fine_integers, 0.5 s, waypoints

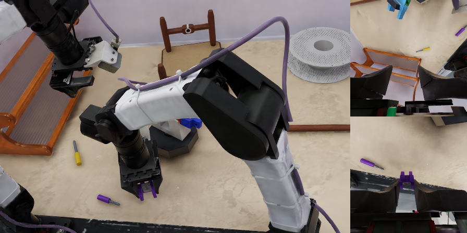R 104 24 59, 12 4 -99, 29 -96 0, 37. L 301 204 224, 22 -7 -97, -97 -3 -22, 77. Camera -250 -196 701, 65 21 -73, 14 -98 -16
10355,2411,5869,-30818,-4607,-1965,3742,30130,20379,22413,-21592,21100,-3191,7694

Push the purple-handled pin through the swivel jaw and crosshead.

14138,-5252,12566,-28299,-9663,-1335,2412,30128,20381,22409,-21596,21098,-3187,7704
